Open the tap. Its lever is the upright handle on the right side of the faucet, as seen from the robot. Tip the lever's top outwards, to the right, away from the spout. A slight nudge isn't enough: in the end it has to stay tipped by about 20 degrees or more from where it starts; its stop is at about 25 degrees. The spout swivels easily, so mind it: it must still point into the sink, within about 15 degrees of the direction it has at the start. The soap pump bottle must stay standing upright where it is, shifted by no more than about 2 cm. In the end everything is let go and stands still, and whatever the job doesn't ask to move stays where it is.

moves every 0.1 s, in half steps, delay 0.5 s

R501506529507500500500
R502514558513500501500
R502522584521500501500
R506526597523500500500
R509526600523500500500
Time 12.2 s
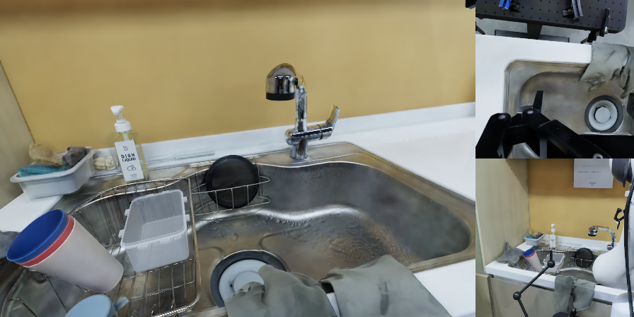C522 R575496321493595469403486478087e601421225

R512524602523500500500
R513522604523500500500
R516520604524500499500
R515520605524498499500
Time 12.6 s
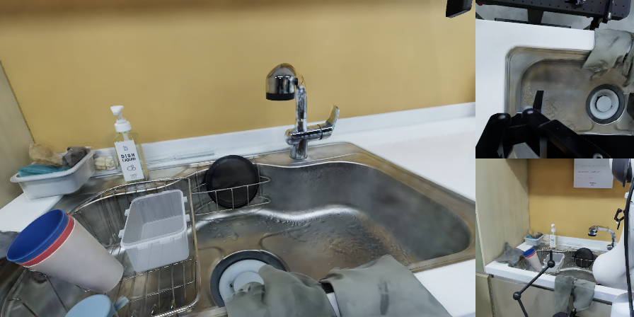C522 R574498328492597476403487478087e600421227

R514520607524498499500
R514520607524498499500
R514522607524498499500
R514522607524498499500
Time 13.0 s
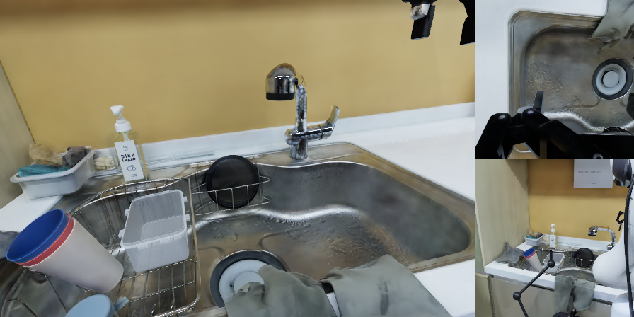C522 R574502341491599488403488478087e599420232

R514522607524500499500
R514524607524500499500
R514526607524500499500
R512526606524498499500
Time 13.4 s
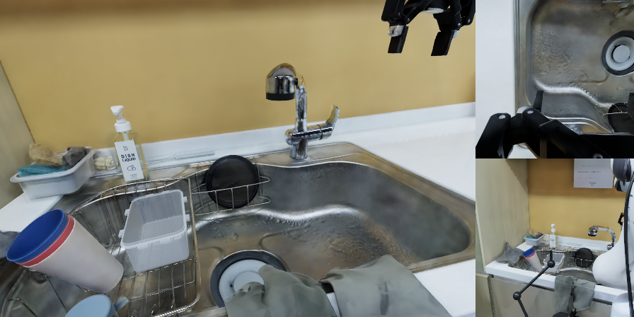C522 R574506356490599501403490477087e598420238

R512526606524498499500
R509528607523498500500
R509528607523500500500
R508530606524500503500
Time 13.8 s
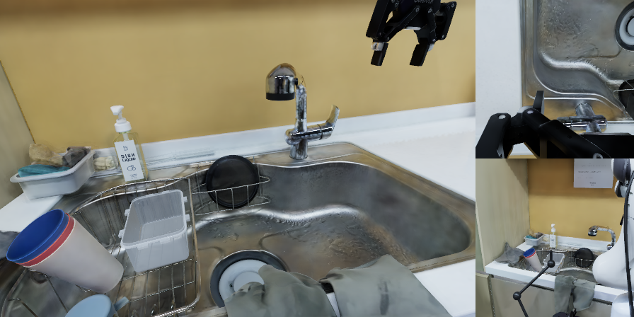C522 R575511372490598515403493477087e597421245

R506528600522500502500
R505526590520498503500
R506520579518498502500
R504510559512498503500
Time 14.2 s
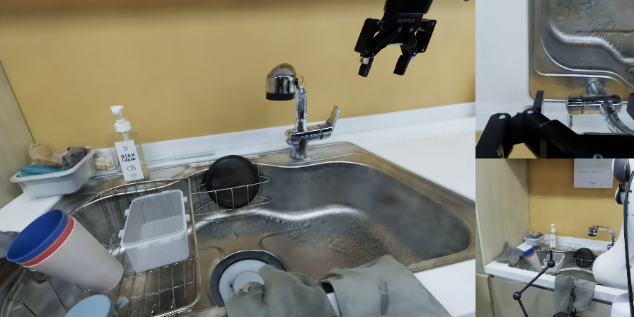C522 R576515384490596525403497476087e595422252

R503506551511500502500
R505502545511500502500
R504502543511498502500
R504504540509498501500
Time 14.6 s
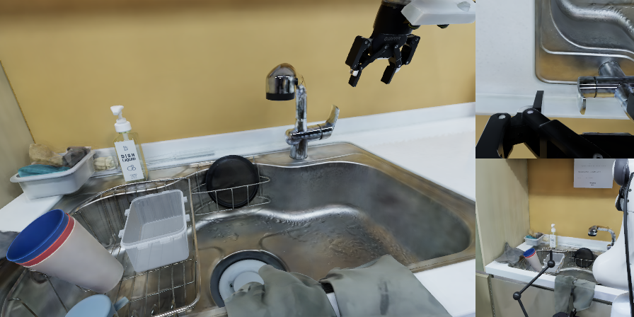C522 R576521396490593536403499476087e594424260

R503504537508498503500
R504504535508498503500
R504502535508500503500
R502502534509500501500
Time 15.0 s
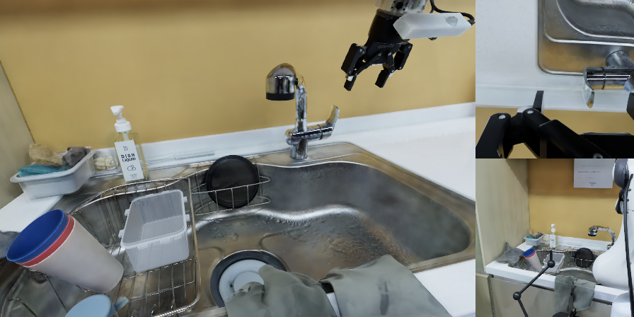C522 R577523402490591540403500476087e593426265

R501500529506498501500
R501498522
R500496519
R501494517
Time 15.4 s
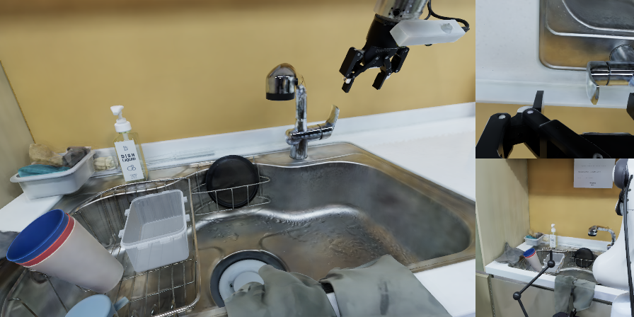C522 R577524405489590543403500476087e593427267

R501494514
R501494514
R502496513
R499498509
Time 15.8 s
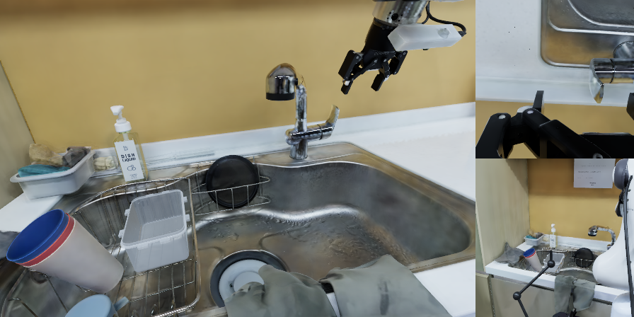C522 R577525407489589544403500476087e592428269

R499500506
hold
hold
hold
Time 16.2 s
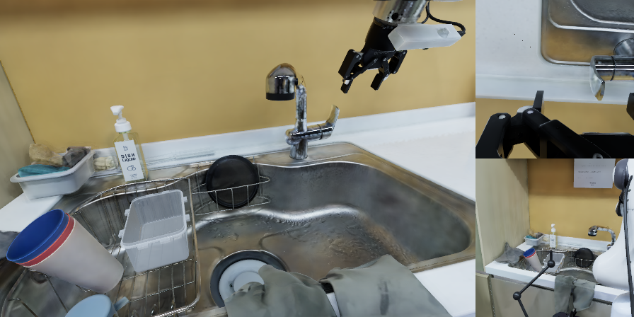C522 R577524408489589545403500476087e592428269

hold
hold
R492512509
R481524519
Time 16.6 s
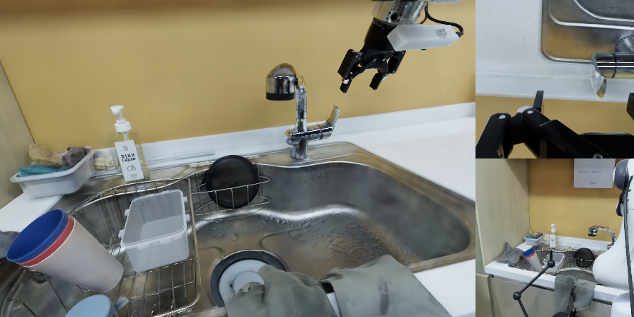C522 R577524409488588545403500475087e592429270

R480550532500502500500
R481572542
R487564537
R489562538
R489556538
R495544535
R502538532
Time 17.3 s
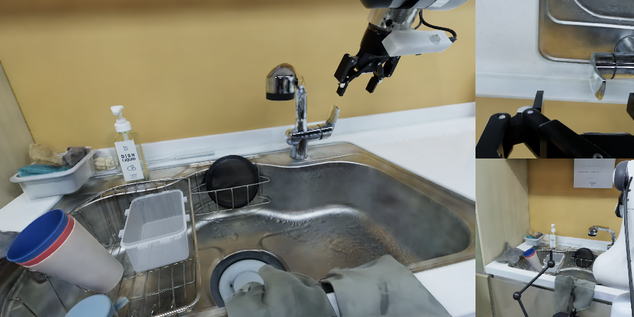C522 R575529411488588545403500475087e591431274

R518528528
R531522526
R540516522
R545516523
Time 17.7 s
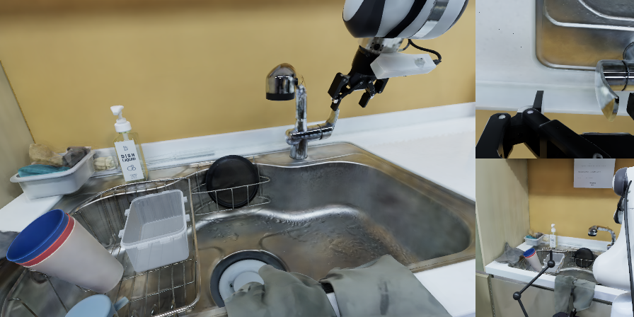C522 R574538415489589545403500476087e590435280

R545514523
R549512523
R550508522
R551504520
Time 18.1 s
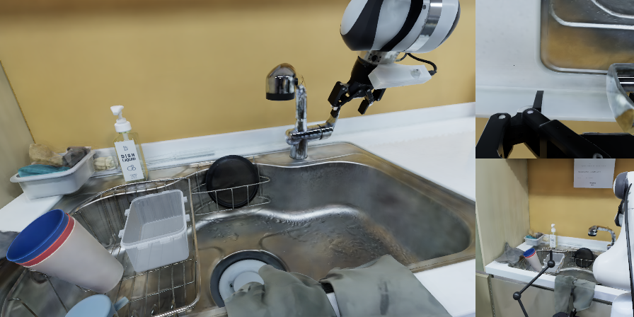C522 R577543419489589545403500476087e591438285

R548498518
R500500500500500500500
hold
hold
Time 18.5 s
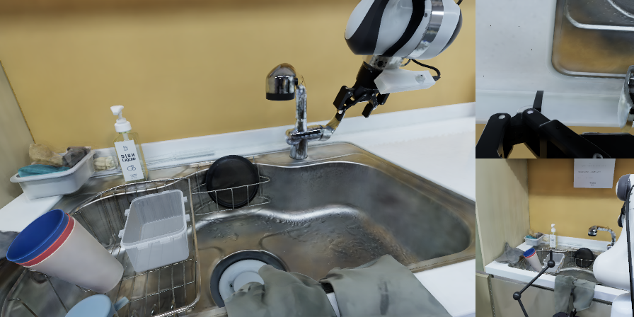C522 R581546421488589545403499476087e592440288

hold
R495482492
R490464486
R491430469
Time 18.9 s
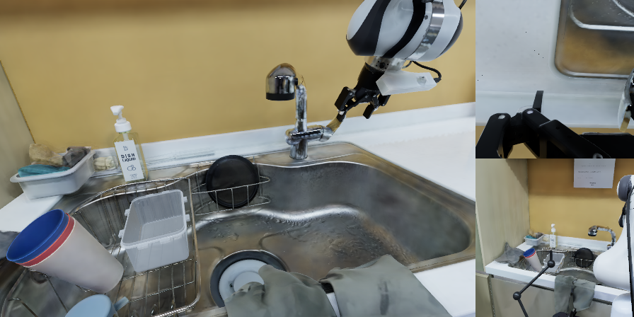C522 R581547422487589545403498475088e593441288

R494400449
R500384427
R507378408494502499500
R510414415492502497500
R509454428490502496500
R507490443490502496500
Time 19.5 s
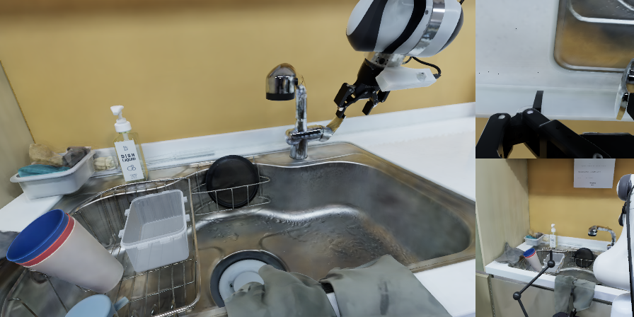C522 R581542422487587547403498475088e593439286

R505510458490502496500
R503514464492502497500
R503508472492502497500
R501500475494502499500
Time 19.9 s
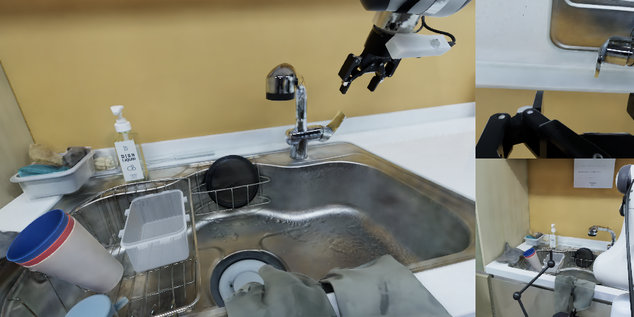C522 R581525417486586548403498475088e594432277

R502494482
R500492488
R501494494
hold
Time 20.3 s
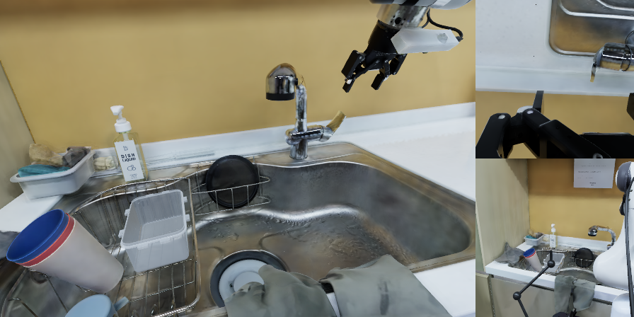C522 R581525414486587546403498475088e594430274

hold
R500504504
R500504504
R500502504
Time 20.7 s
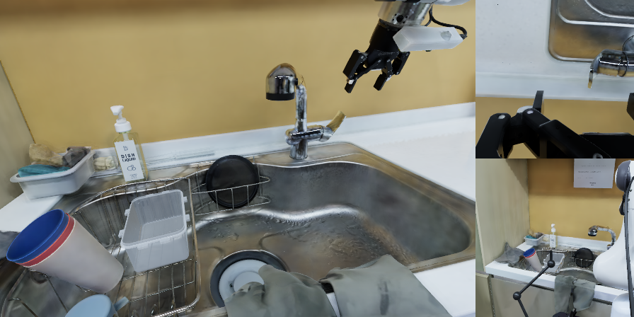C522 R581525411487589545403498476088e594429272

R500502504
R500502504
R500502504
R500502504
R500502504
R500502504
R500502504
R500502504
R500500504
R500498504
R499498506
R499498506
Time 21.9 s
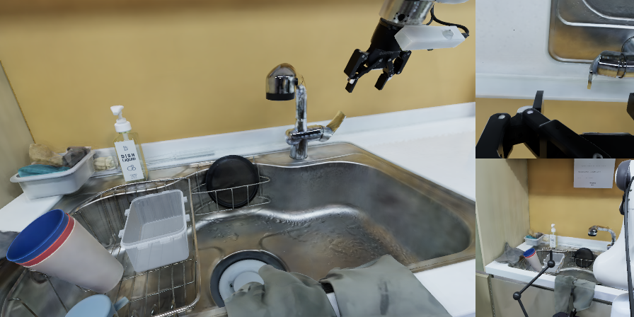C522 R581525411487589544403498476088e594429272

R500498504
R500498504
hold
hold
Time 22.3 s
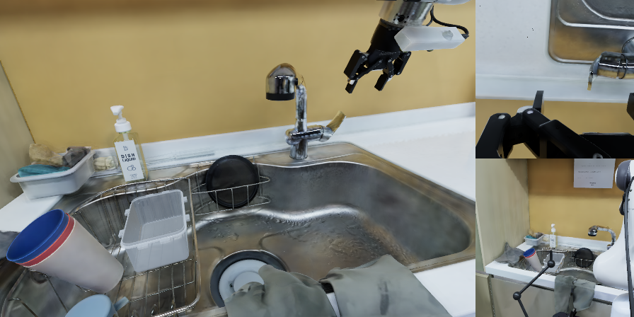C522 R581525410487589544403498476088e594429272

hold
hold
hold
hold
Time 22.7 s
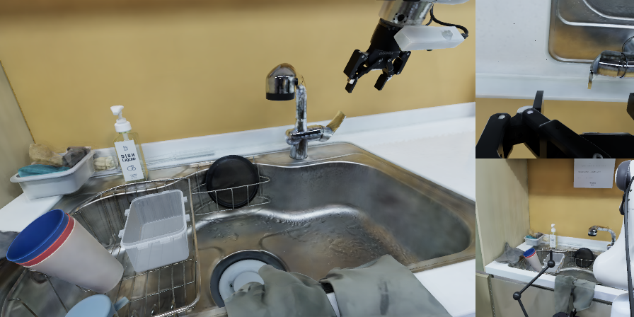C522 R581525411487589544403498476088e594429272

hold
hold
hold
hold
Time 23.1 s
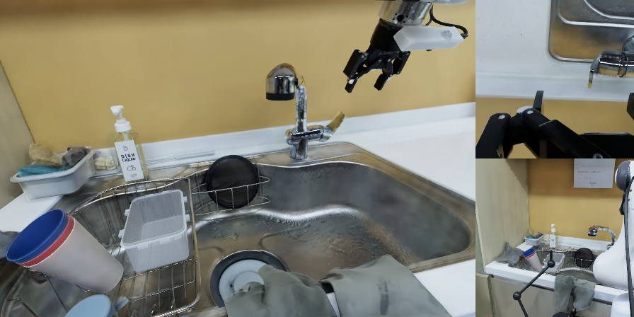C522 R581525411487589544403498476088e594429272

done
